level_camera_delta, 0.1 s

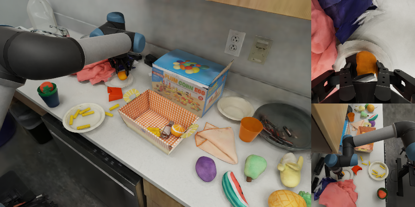R -175 625 925, 0 100 0, 97 0 -26, 40. Camera 672, 0 68 74, 100 0 0

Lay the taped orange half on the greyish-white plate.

R502495499500500500523
